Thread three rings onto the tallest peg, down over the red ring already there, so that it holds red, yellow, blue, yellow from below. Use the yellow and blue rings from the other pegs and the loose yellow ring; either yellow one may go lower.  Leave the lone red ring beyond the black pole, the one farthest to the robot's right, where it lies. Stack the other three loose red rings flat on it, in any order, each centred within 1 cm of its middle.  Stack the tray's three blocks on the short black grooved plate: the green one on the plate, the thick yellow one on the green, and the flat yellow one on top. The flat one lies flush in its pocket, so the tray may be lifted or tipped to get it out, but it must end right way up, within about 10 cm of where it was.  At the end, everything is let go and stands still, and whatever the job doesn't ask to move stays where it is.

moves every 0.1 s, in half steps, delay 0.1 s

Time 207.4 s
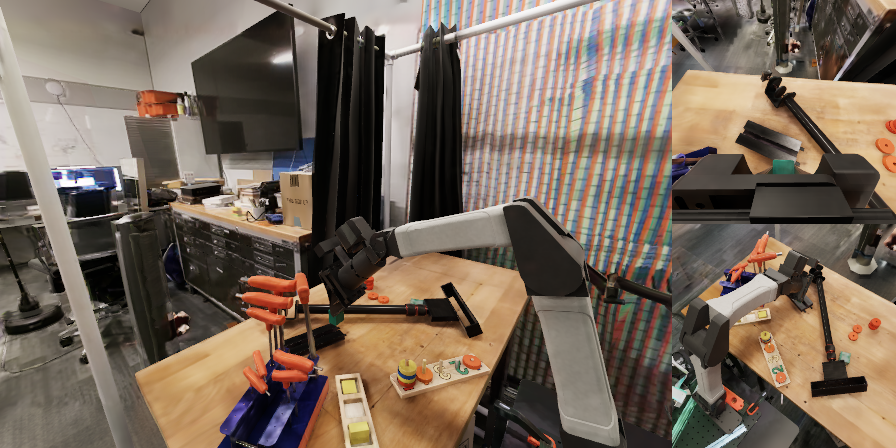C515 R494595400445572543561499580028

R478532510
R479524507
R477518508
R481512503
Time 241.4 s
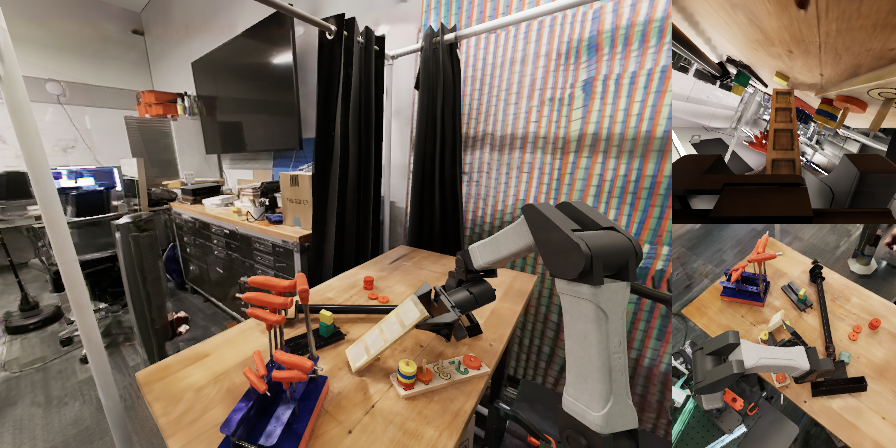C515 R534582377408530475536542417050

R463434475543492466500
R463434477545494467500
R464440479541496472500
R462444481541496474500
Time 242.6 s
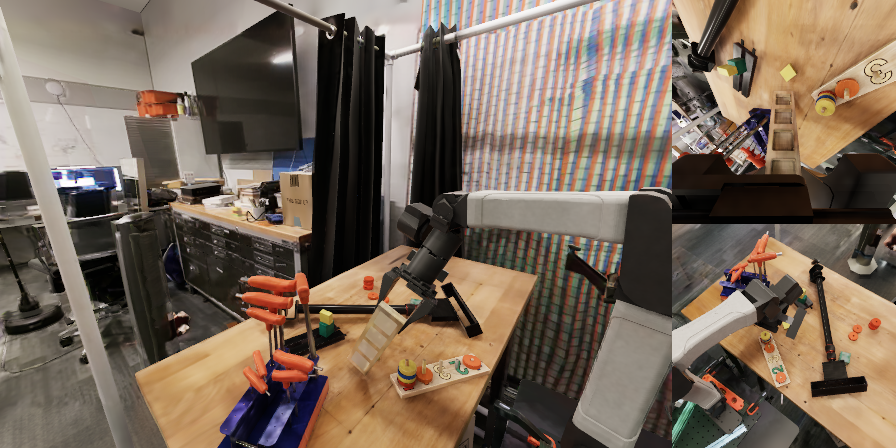C515 R518575359449586495579544457050

R470476467546498486500
R469478468545500488500
R469484468544500490500
R469488470546500490500
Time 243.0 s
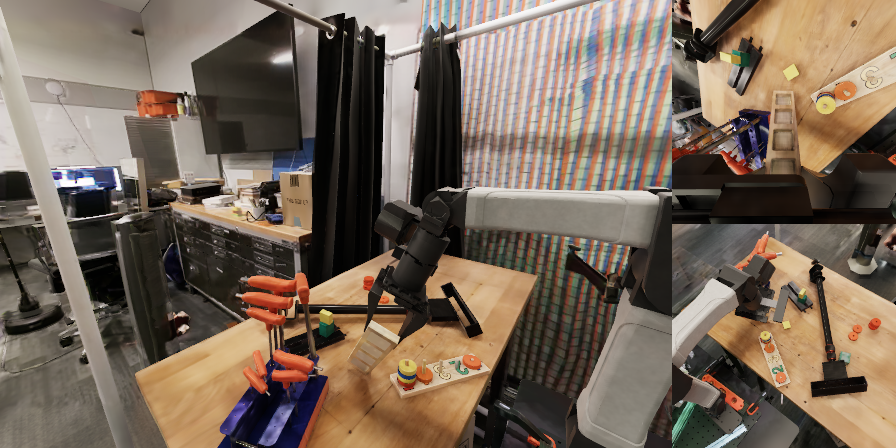C515 R514578352462592508587538470050

R471494471546500492500
R469500468543500494500
R471514469541500493500
R472528467540500491500
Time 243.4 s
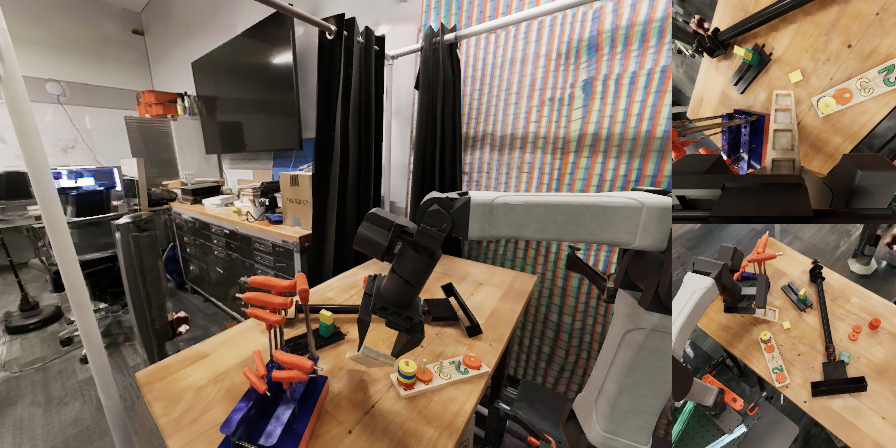C515 R511581345473592529594532485050

R472544467541500489500
R470550467541500489500
R472552467540500492500
R472550467539500494500
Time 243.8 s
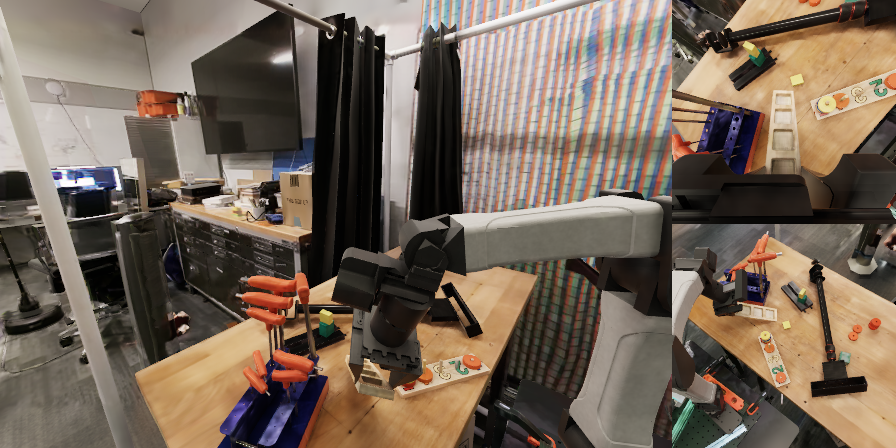C515 R509591337485585551598518500050

R474554468538500496500
R472556467538500496500
R478558467537500496500
R482554470532500497500
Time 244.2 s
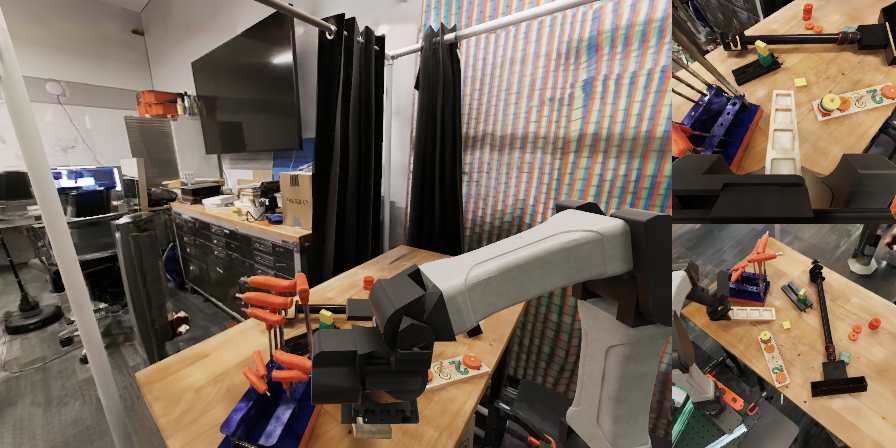C515 R507601332490571570599506508050

R490538478523502500500
R495532482518504503500
R499526483514504502500
R501526482512502501500
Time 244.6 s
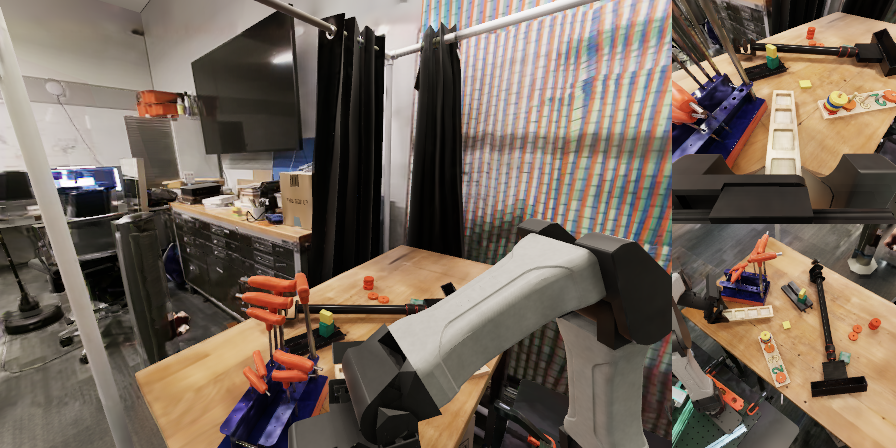C515 R505608329491560580599501511050

R501526482506502502500
R501520484501502504500
R502518486499504504500
R504518487497504503500
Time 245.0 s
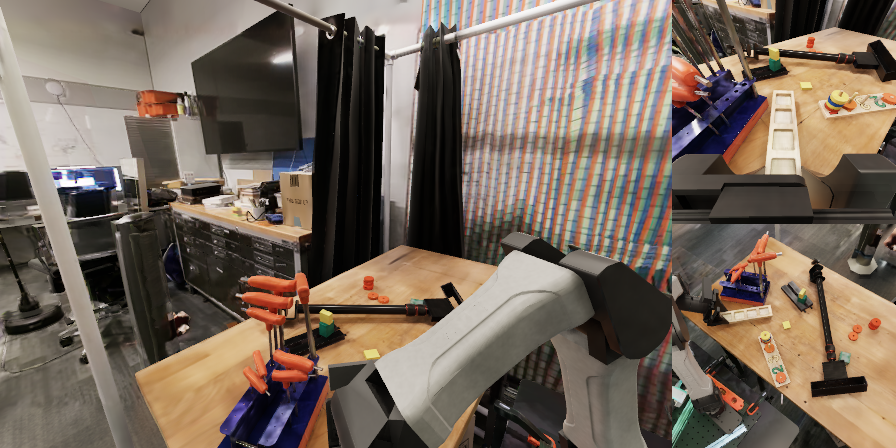C515 R504611328491554583599499512050

R504522485493504502500
R504522485493504504500
R506524487491504504500
R504520485490504506500
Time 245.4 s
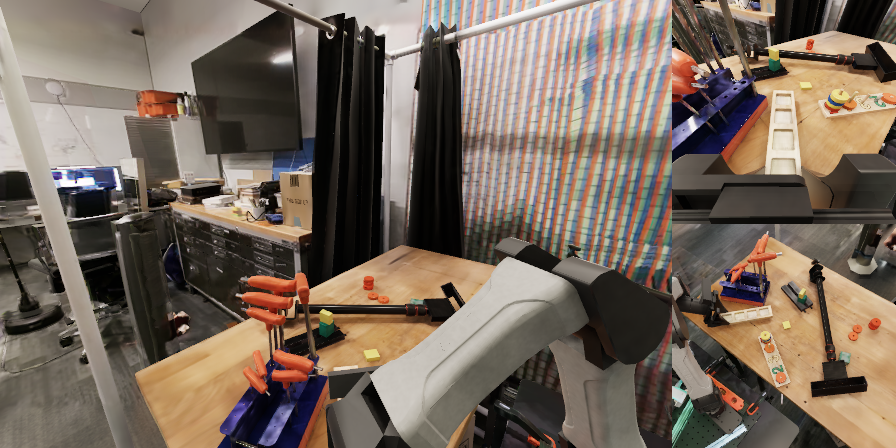C515 R505612328492553585599497511050

R501516484490502506500
R497514482490502507500
R495512482489502509500
R495512482489504509500
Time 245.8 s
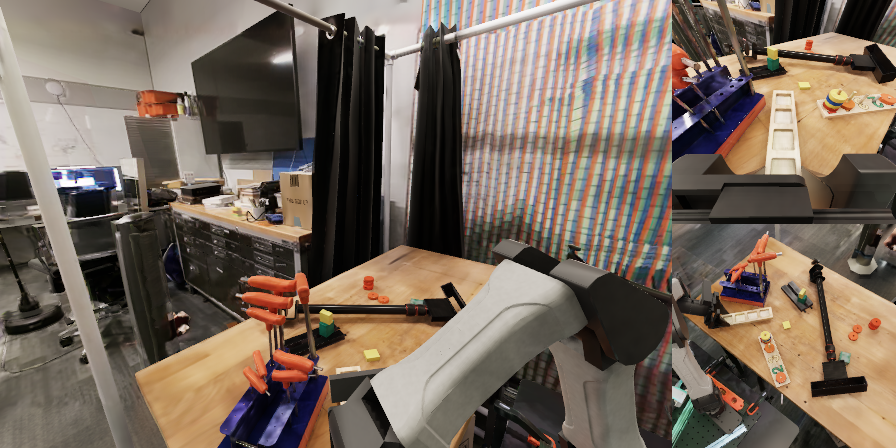C515 R506613329492552585599496512050

R493512481489504509500
R492510483489504509500
R494510486490502507500
R497508489491502504500
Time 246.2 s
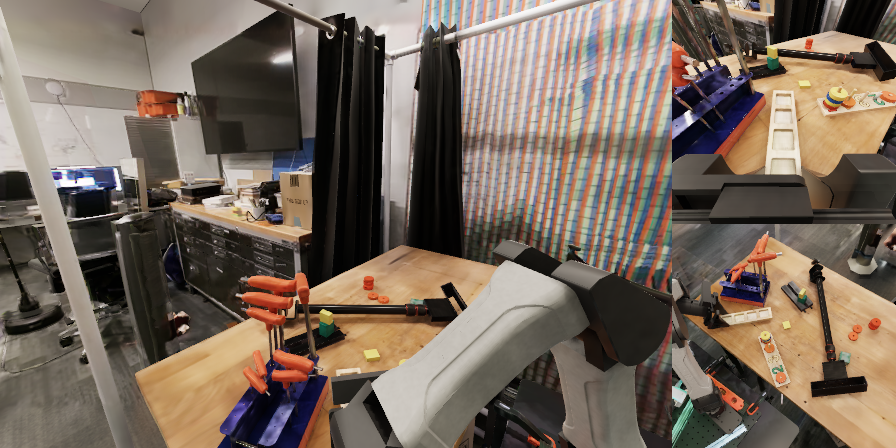C515 R506614328492553584599498511050

R500504492491502502500
R500500494
R499500496
R499498496
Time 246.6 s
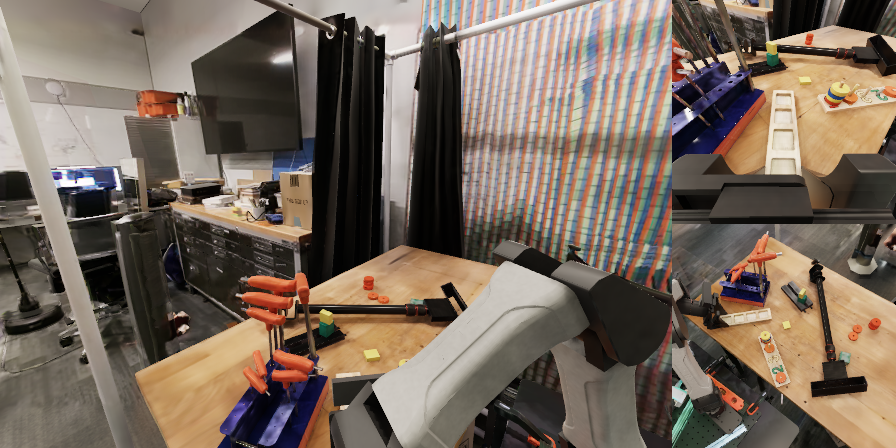C515 R505615327492555583599499511050

R499498496
hold
hold
hold
R499496498
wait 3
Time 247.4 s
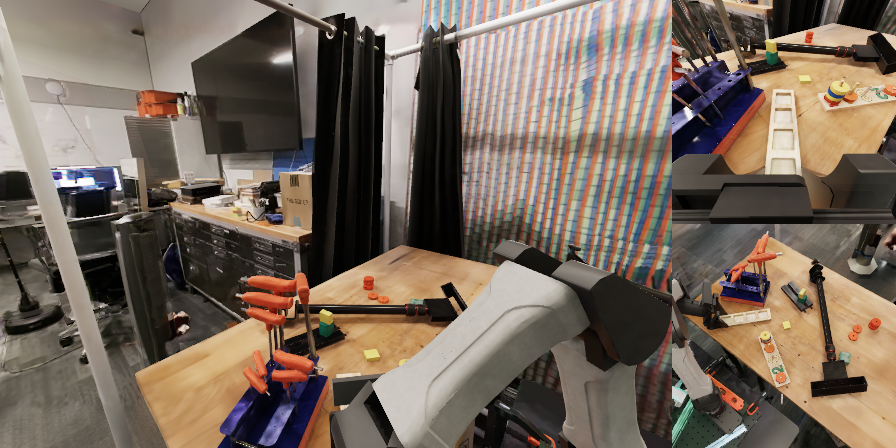C515 R506615327492556583599499510050

hold
hold
R498496501
R498496501502500501518
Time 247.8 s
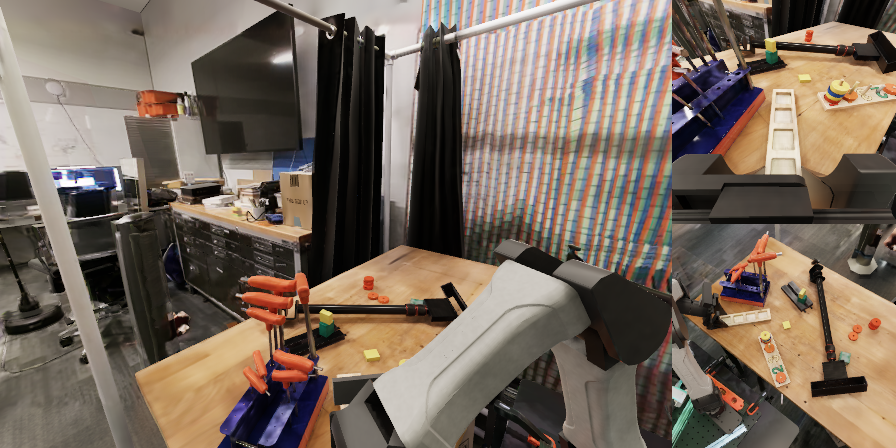C515 R506615326492556582599499510050

R498496501502500501518
R498496501502500501513
R496494505
R498474506
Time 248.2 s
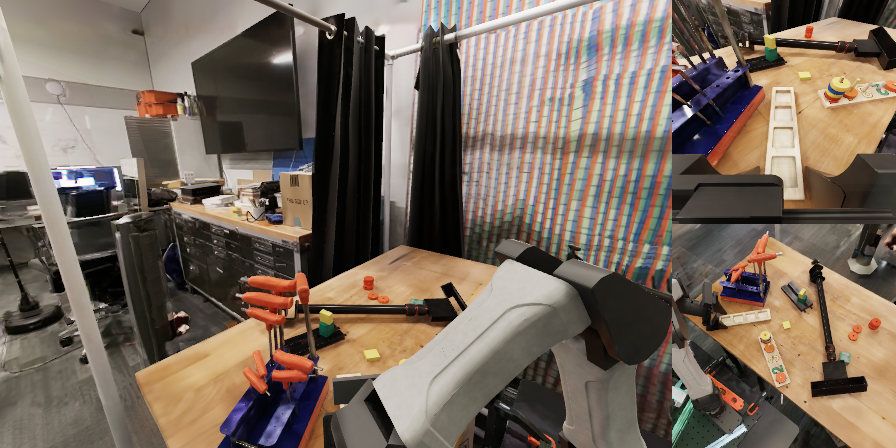C515 R505615326492558581600500510068

R501454504
R513426512
R531408523504500495500
R561404548505498491500
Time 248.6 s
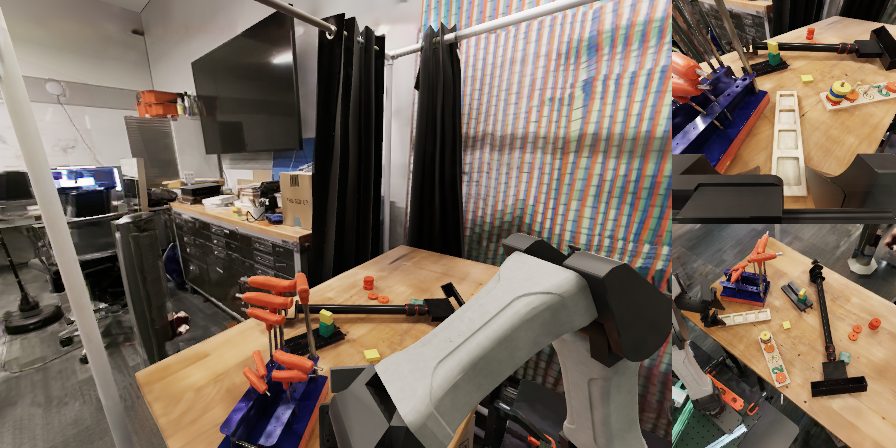C515 R503609325490559580599504510068

R584410570503498488500
R587436589503496482500
R582464594505494476500
R563486586503490474500
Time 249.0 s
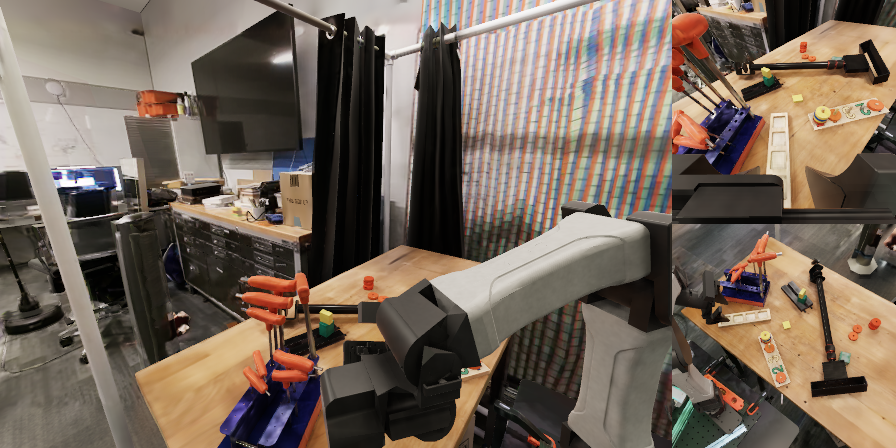C515 R513591337488560579599509508068

R539504582500488477485
R520510583497486482485
R510514584496486486500
R499522585495484488500
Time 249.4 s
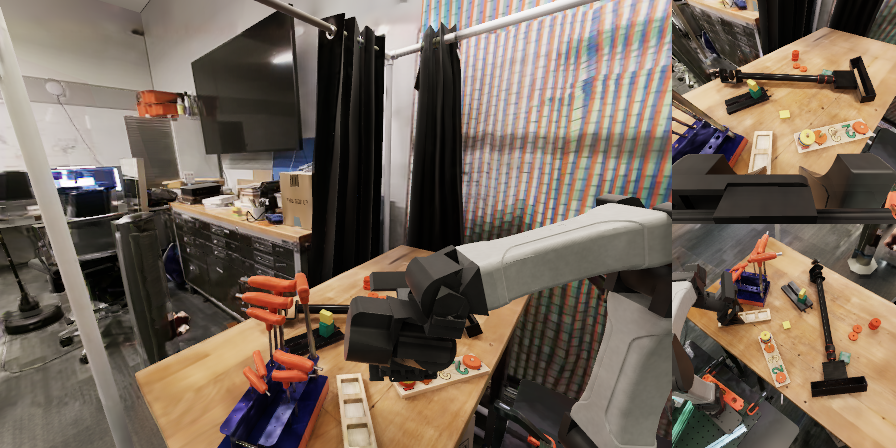C515 R519590351492562578600504508054

R491528583493482490500
R488532580493482490500
R484536579492480492500
R484540570492480492500
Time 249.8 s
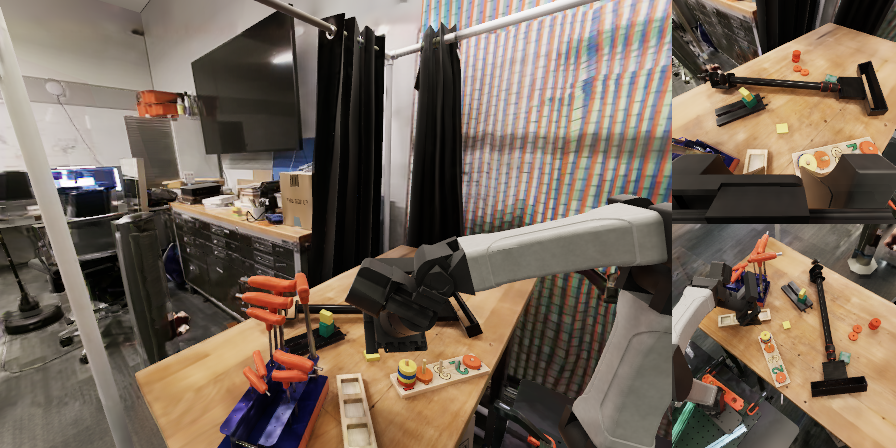C515 R519591363490565575599503510052

R487546561493482490500
R489546540493484488500
R491554533492486485500
R496554528492488485500
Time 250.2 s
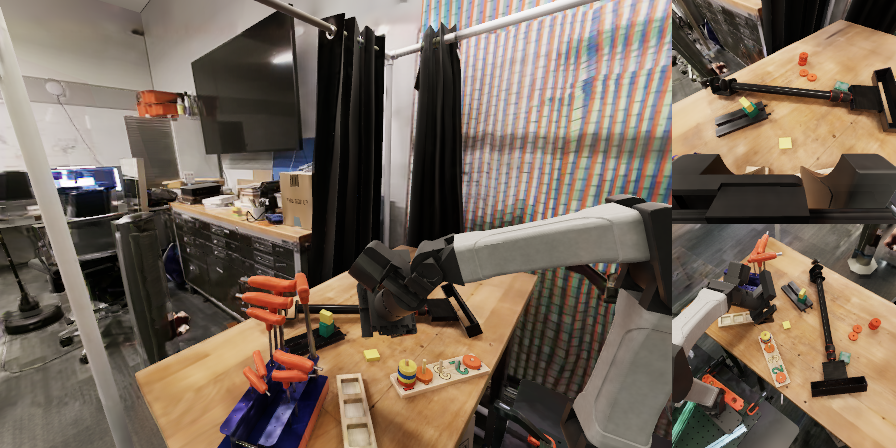C515 R517592373486567573599505515052

R500552529493492488500
R503546526493494488500
R502546521495494488500
R504544514495494488500
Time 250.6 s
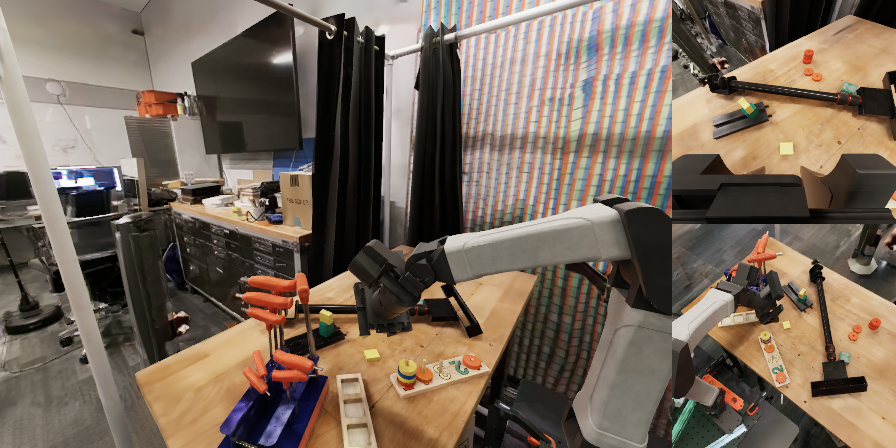C515 R516595377484568571598505518052

R504542514495496488500
R506544516495496488500
R507548519494496486500
R508546517494498486500
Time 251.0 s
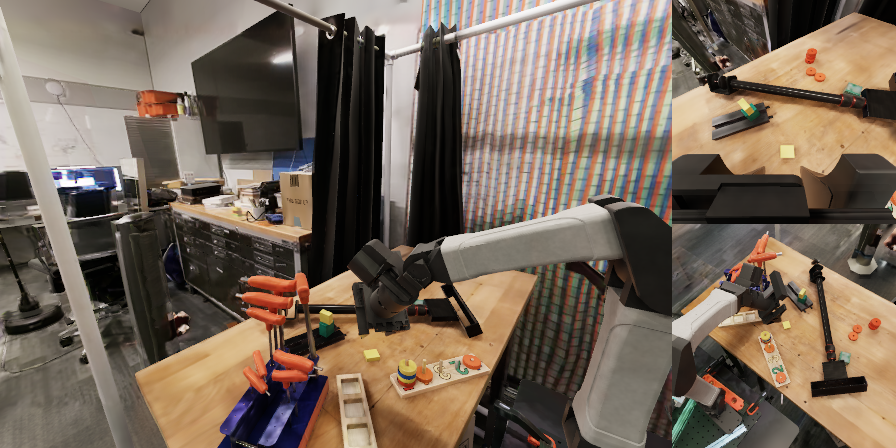C515 R515596379483569570598505519052

R507540510495498488500
R507534506497498489500
R505530504496498491500
R507530504496498491500
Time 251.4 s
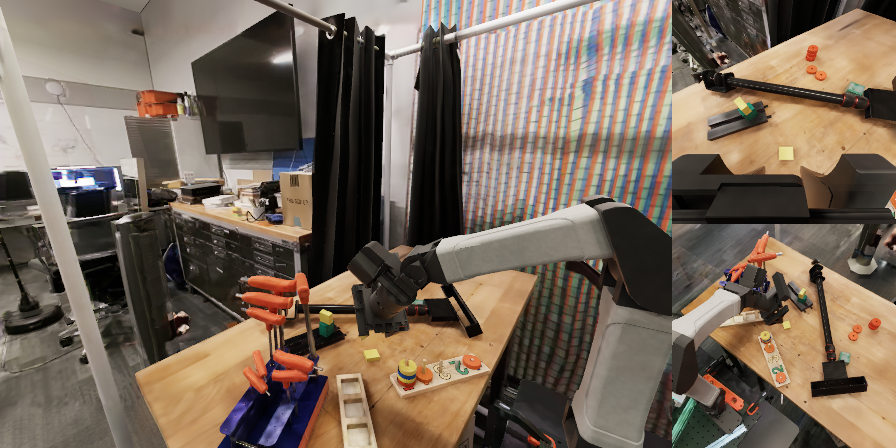C515 R515597380483570569598504520052

R507530504497500489500
R507528504498500491500
R508522502498500493500
R508510502
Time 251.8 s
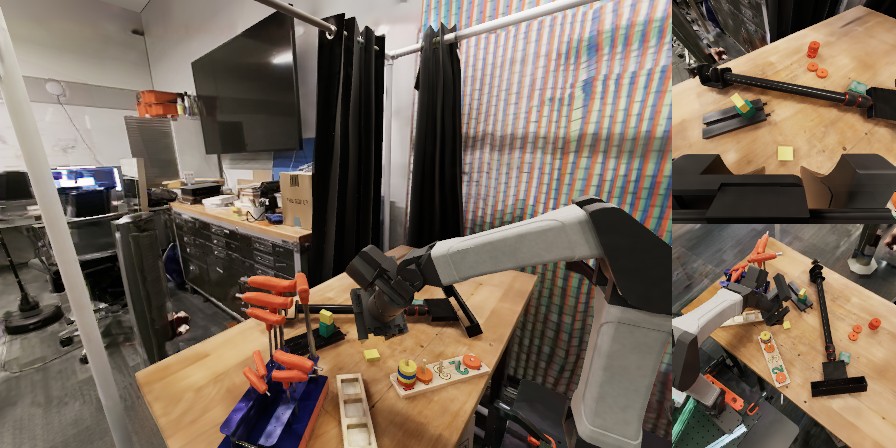C515 R515600381485572568598501521052

R506506500
R505508497
R505506497
R502504499
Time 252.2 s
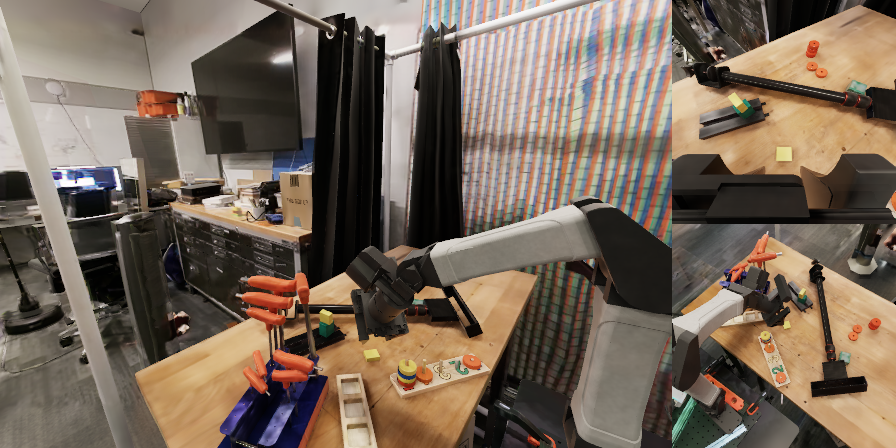C515 R516601381485572568598501520052

hold
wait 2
R497518510
R496534520501502498500
R496534520
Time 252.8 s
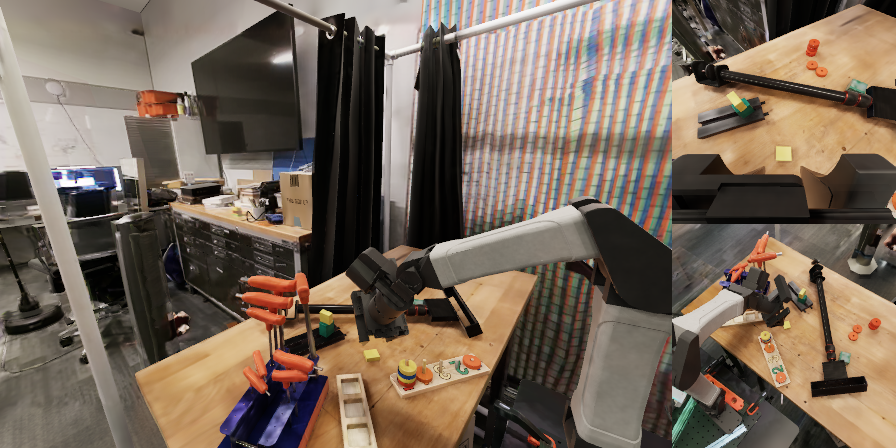C515 R516602381486572568598500520052

R498536520500504500500
R495528519
R492524521
R491524518
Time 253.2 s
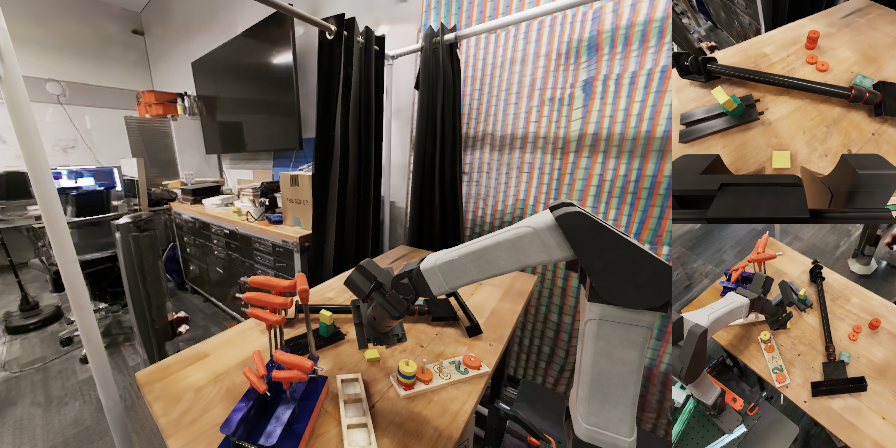C515 R516609384488573568598499518052

R492520514
R491516510
R493512509
R494514507
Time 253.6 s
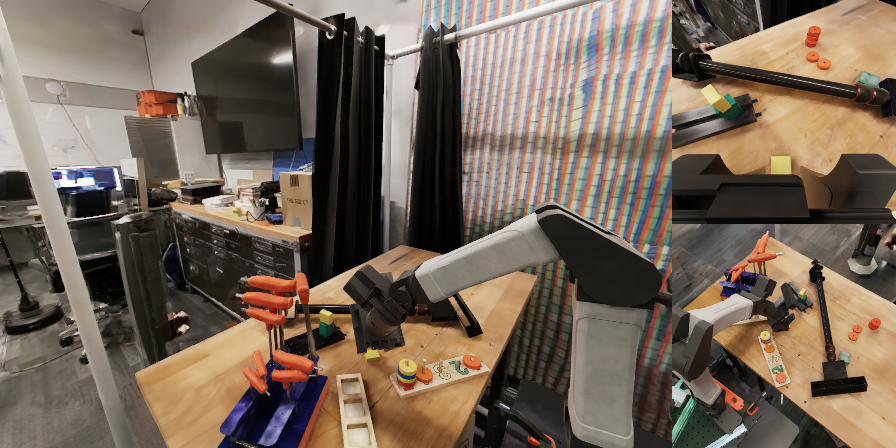C515 R516612386488572568598499518052

R494516507
R494518507
R495514505
R495506503
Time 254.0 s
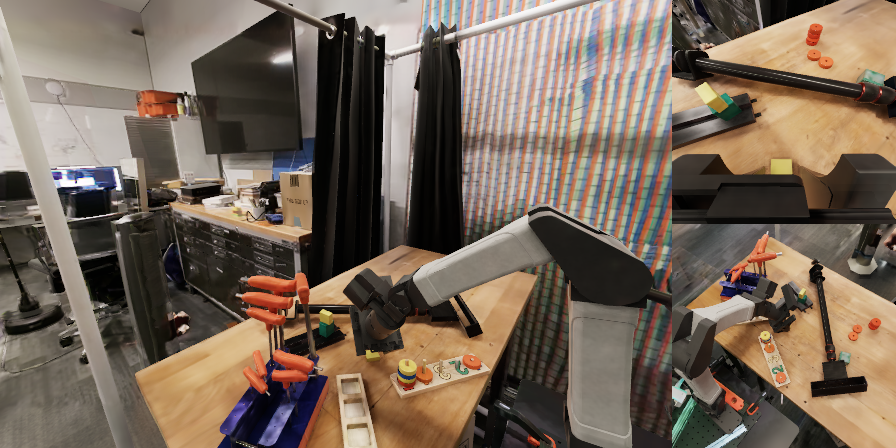C515 R516614387488572568598499518052

R496502501
hold
hold
hold
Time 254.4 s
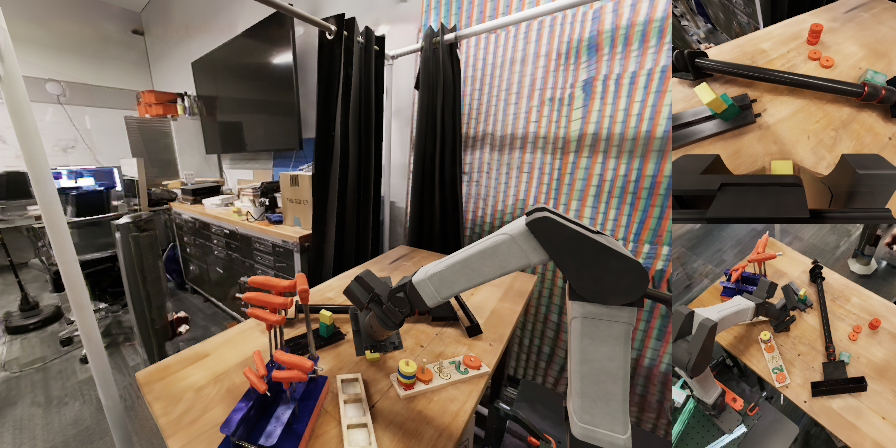C515 R515615387488572569598499518052

hold
hold
hold
hold
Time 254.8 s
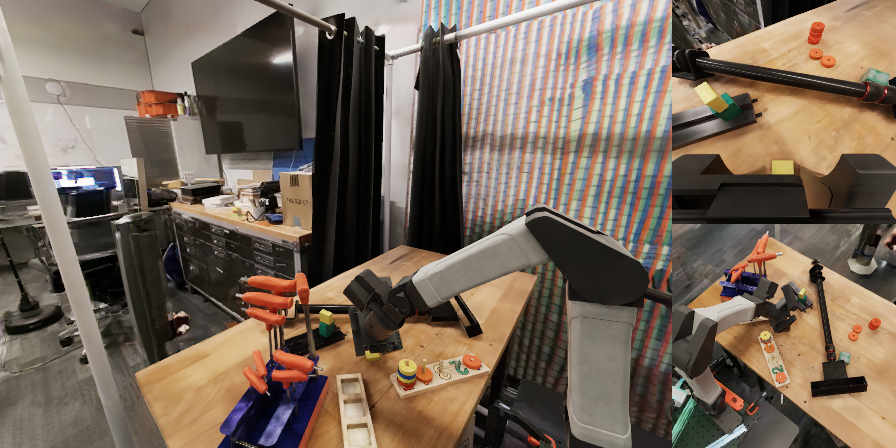C515 R515615387487572568598500518052

hold
R502500501502500501466
R500500500502500501466
R500498500502500501479
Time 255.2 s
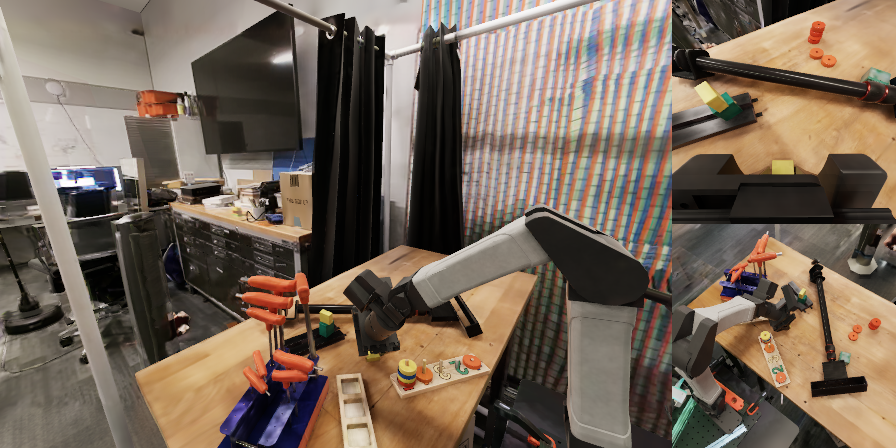C515 R515615387487572568598500519034

R502498501501500498491
R502498501501500498491
R502498501501500498491
R500476500
R500454500498498499490
R488430507498484499490
R475408514500470500490
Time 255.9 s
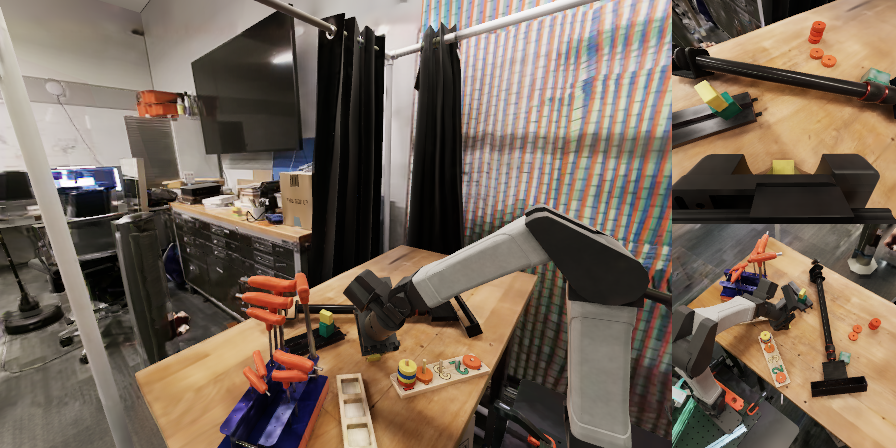C515 R515614387487573567598499520028

R464394519501460502490
R460392516501452502490
R459394513502448501490
R457398511500446500490
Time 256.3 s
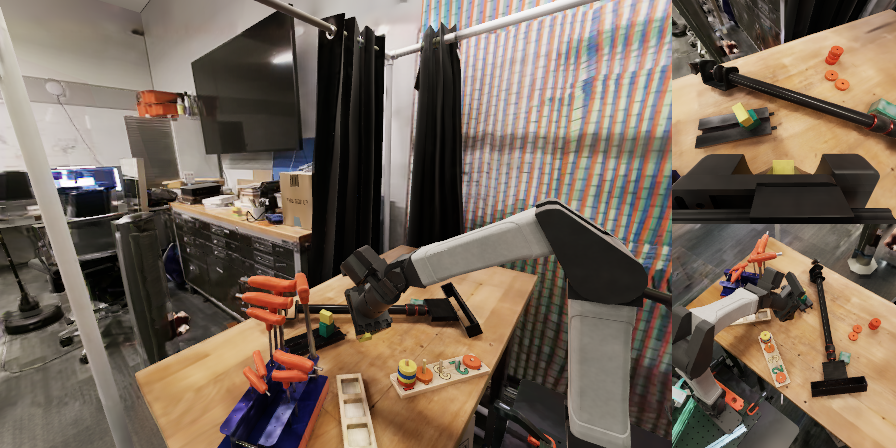C515 R509603391475572565593500536028

R455406512501446498490
R453416514499444498490
R453442512496448493490
R458470509493452490490
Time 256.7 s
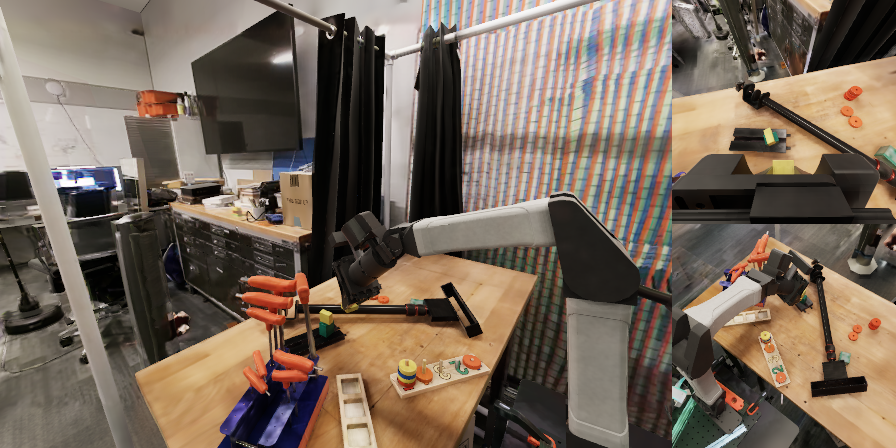C515 R501587397458568560582501557028

R471492498491462487490
R484502491491470489490
R490500491492478492490
R491496495493484494490
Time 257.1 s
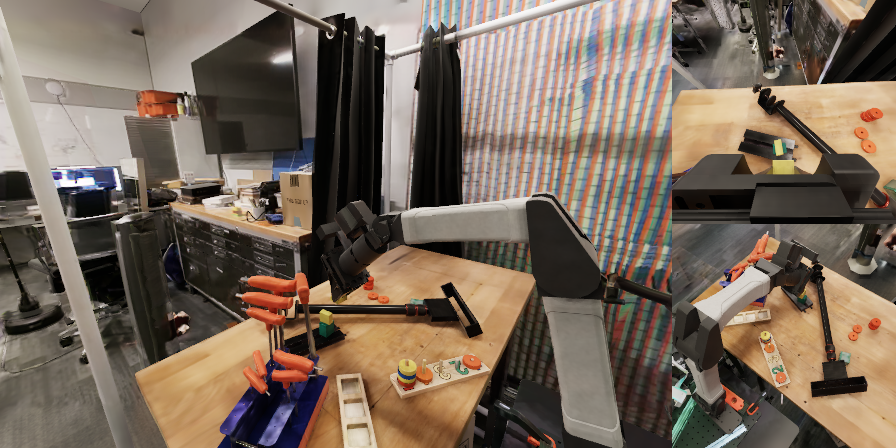C515 R496585399450570550570499571028

R490492499495486496490
R492492500497488497490
R495494496497492497490
R500496494497494497490
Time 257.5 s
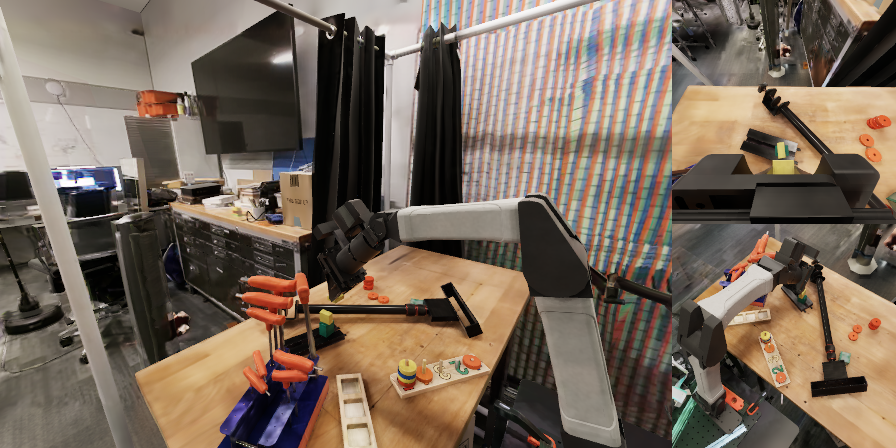C515 R494584400448571548567499574028

R500496494495496496490
R502496494495498496490
R502494494
R502496494
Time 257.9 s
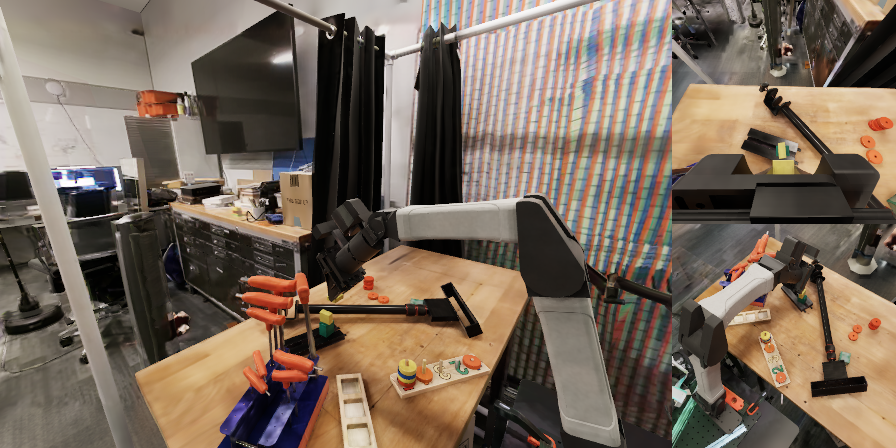C515 R494584399448571547566499575028

R501500496
R501502498
hold
hold
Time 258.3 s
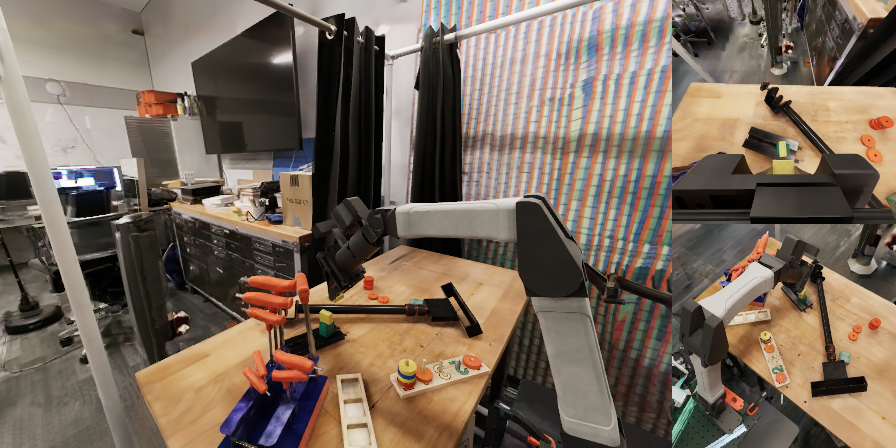C515 R494584399448573545566500575028

hold
R498496501
R498496501
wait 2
R487512511
R478526519
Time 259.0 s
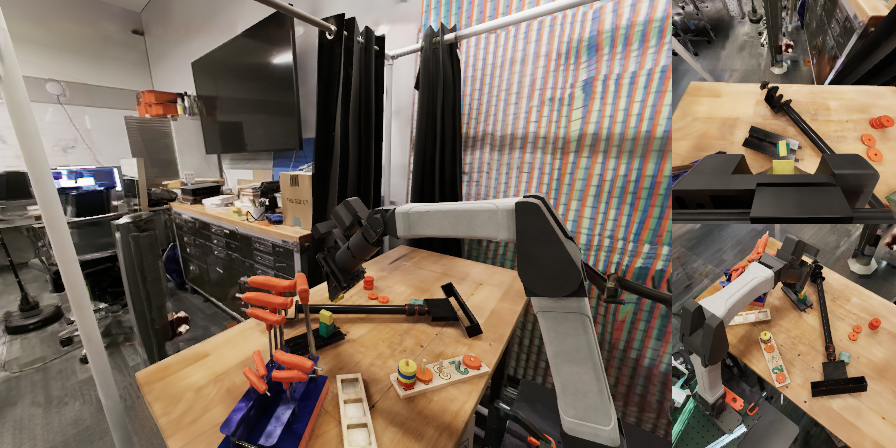C515 R494584399449573545566500575028

R478526519
R476528518
R474516520507500506490
R471508523508500508490
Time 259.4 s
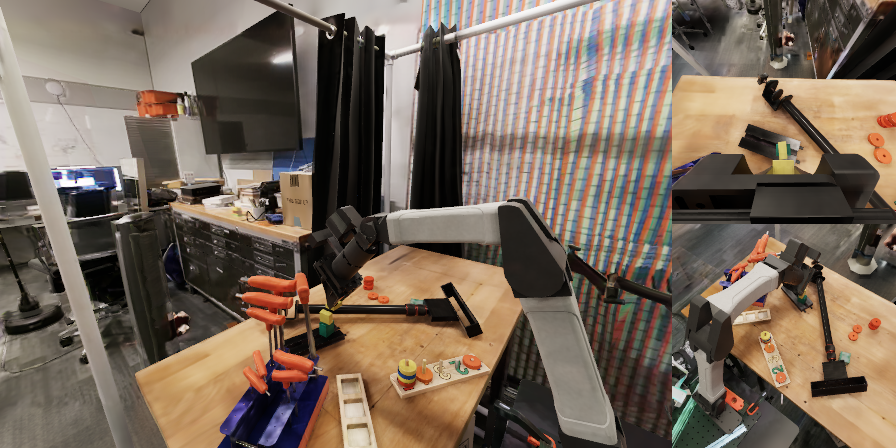C515 R493590400451576543566500575028

R473502521507500510490
R474504518508500508490
R477504516506500508490
R477508516506500508490
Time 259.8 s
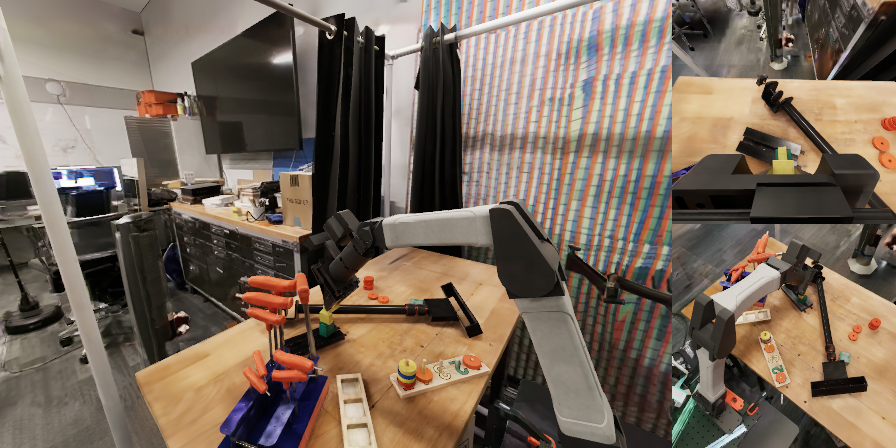C515 R491592402450575544566500575028

R480506513506500508490
R482508514507500506490
R482510512507500506490
R485514510505500505490
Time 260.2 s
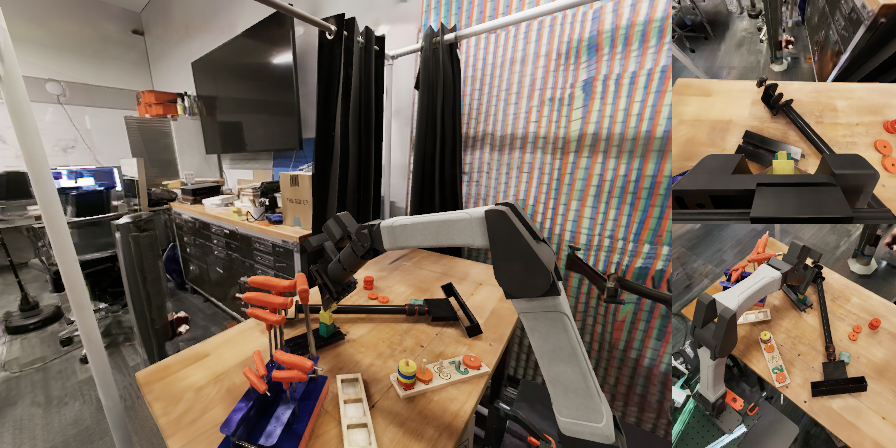C515 R490593403449574544566500575028

R487514509
R490514506
R491512504
R493512504
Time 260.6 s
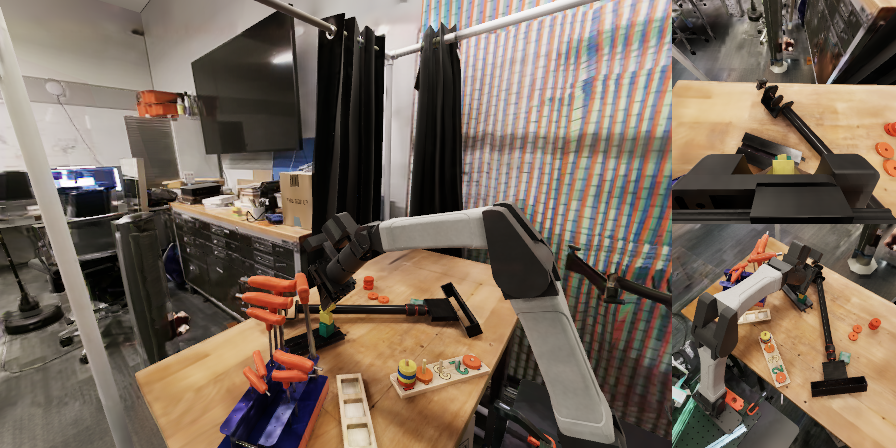C515 R489593403449573545566500575028

R493512504
R494514500
R496512499
R498508499
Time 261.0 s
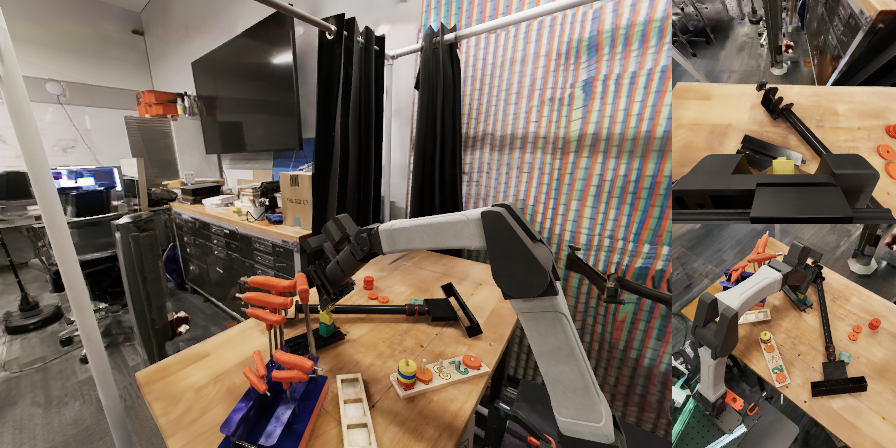C515 R488594404448572546566500575028

hold
hold
hold
hold
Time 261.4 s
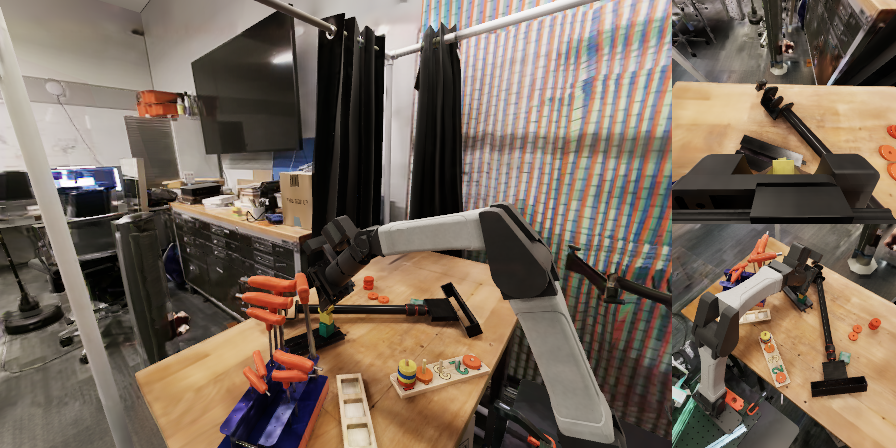C515 R488595404448572546566500575028

hold
R502498499500500500518
R502498499500500500518
R501498498500500500514
R500494500
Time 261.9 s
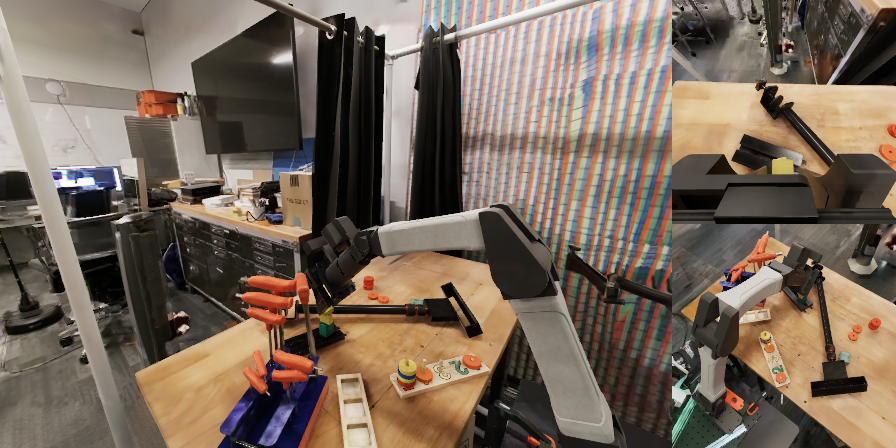C515 R488595404448572546566500575045

R511476491
R521458483
R538436469
R552414456
R560400448
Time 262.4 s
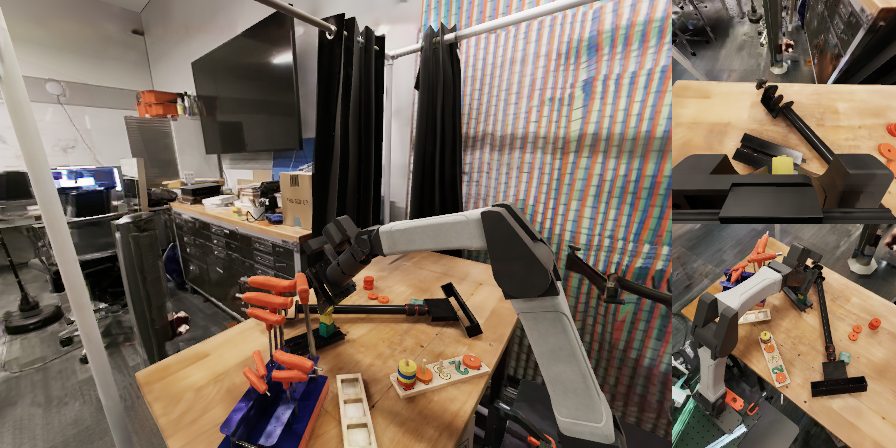C515 R489593403448572546566500575045

R561398447
R555424451
R550452456495500495500
R541478466494500492500
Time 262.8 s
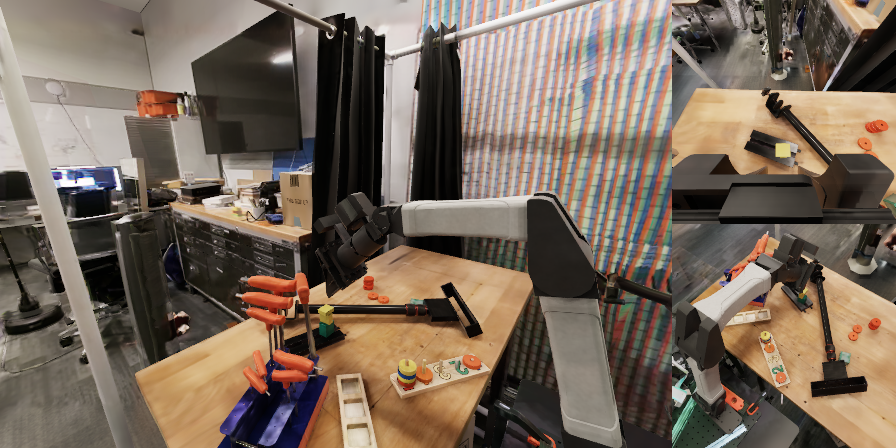C515 R495578398445569548566500575045

R532490474494500492500
R527490479495500495500
R524486480
R522484481
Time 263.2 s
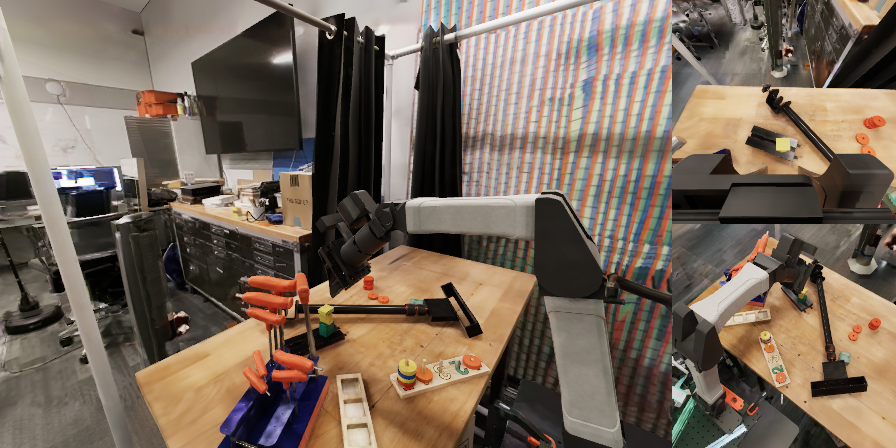C515 R497579397447571547566500575045

R522484481
R517482484
R512484489
R505494495
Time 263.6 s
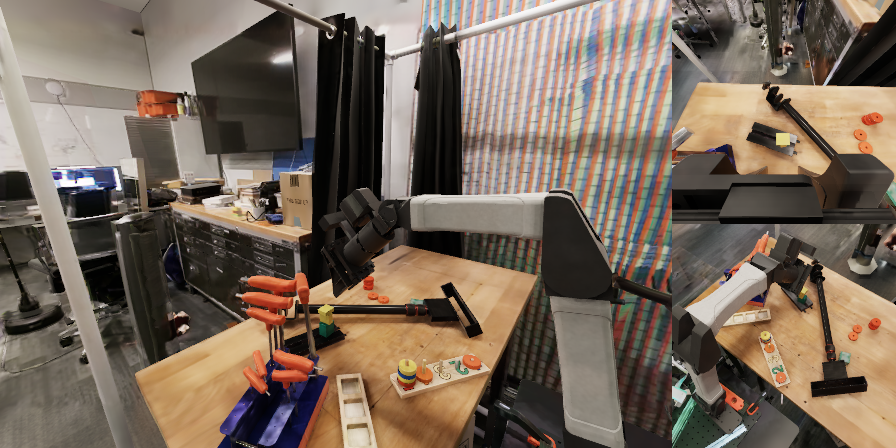C515 R499577395447571546566500575045

hold
R499506502
R498504501
R498504501
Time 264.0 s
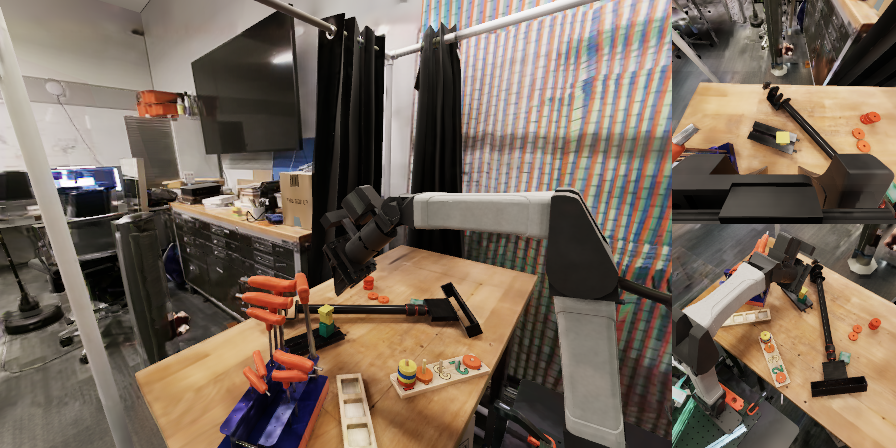C515 R500577394448572546566500575045

R498504501
R498504501
R498504501
R498504501
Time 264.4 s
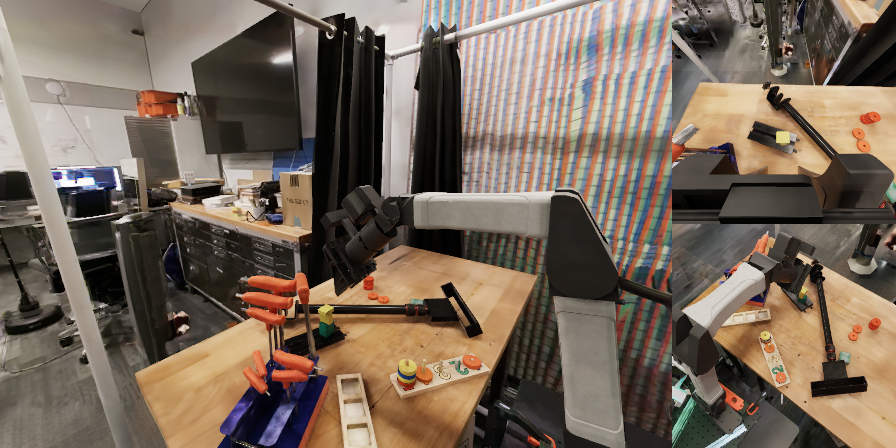C515 R500577394448572546566500575045

R498504501
R498504501
R498502501
R498502501
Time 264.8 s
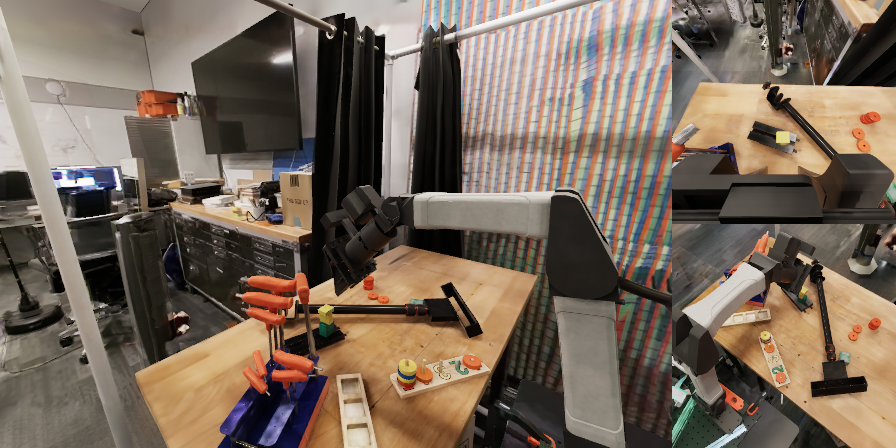C515 R500577394448572546566500575045

R498502501
R499502502
R499502502
R498502501
